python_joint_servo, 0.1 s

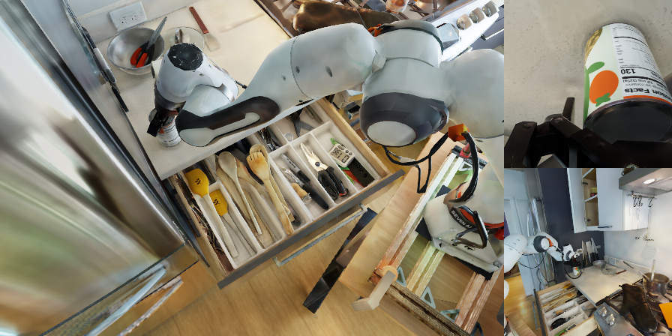R joints 23 54 -4 -75 2 154 2, 798 286 82, 40 12 -91, -28 96 0, 88. Camera 247 537 880, 28 -34 -90, -77 -63 0
arm.servo_j([0.394, 0.937, -0.063, -1.306, 0.029, 2.696, 0.041])
arm.gripper.move(0.088)

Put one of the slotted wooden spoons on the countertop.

arm.servo_j([0.396, 0.929, -0.061, -1.317, 0.030, 2.700, 0.041])
